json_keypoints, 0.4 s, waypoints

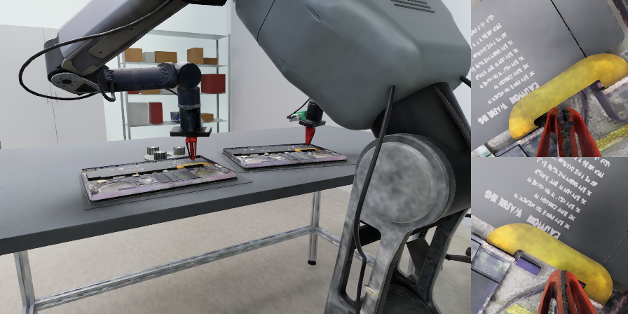R 321 -317 53, 18 6 -98, 34 -94 1, 0. L 308 134 51, 16 -10 -98, -56 -83 0, 0. Camera -509 451 254, 85 -48 -23, -49 -87 0
{"right": {"points": [299.1, -324.6, 171.0, 317.2, -308.0, 53.1, 324.0, -326.8, 53.2]}, "left": {"points": [288.9, 146.4, 168.9, 302.2, 126.0, 51.0, 313.3, 142.7, 51.1]}}

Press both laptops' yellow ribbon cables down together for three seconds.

{"right": {"points": [300.2, -325.7, 166.4, 318.7, -308.9, 48.6, 325.5, -327.7, 48.7]}, "left": {"points": [290.9, 145.0, 163.2, 304.3, 124.8, 45.3, 315.4, 141.5, 45.4]}}
